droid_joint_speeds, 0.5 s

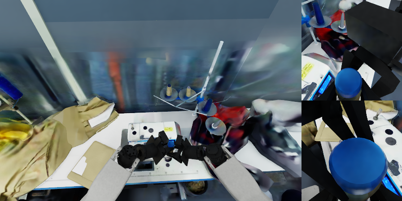R joints 6 -27 22 106 1 -20 47, 446 -32 306, 29 81 -51, 94 -34 1, 39. L joints -6 23 -26 -112 2 25 38, 443 -28 359, 37 -82 -42, -91 -41 0, 30. Torso joints -65. Base. Camera 157 60 1001, 66 0 -75, 0 -100 0

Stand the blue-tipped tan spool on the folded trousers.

[0.00, 0.00, -0.01, 0.01, -0.01, 0.00, 0.00, 0.39, 0.00, 0.00, 0.01, 0.00, 0.00, 0.00, 0.00, 0.78, 0.000, 0.000, 0.000, 0.000]
